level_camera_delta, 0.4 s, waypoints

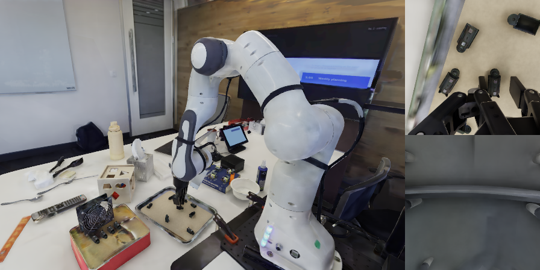R -68 637 759, 0 100 -1, -29 -1 -96, 34. Camera 664, 2 35 94, 100 -6 0

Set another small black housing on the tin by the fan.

R497508503500501500501
